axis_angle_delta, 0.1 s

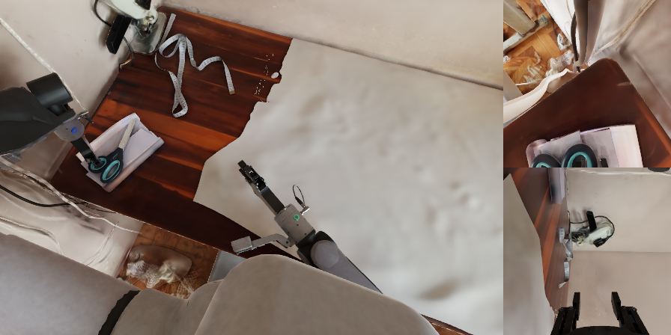R 328 162 106, 54 84 1, -1 0 100, 39. L 247 572 46, -12 8 -99, 57 82 0, 24. Camera 106 68 756, 34 11 -94, 32 -95 0

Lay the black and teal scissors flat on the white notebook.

right position: 0.0 0.0 0.0; rotation: 0.57 -0.30 0.76 0.1; gripper: 4.0
left position: 0.4 -0.3 2.3; gripper: 4.0
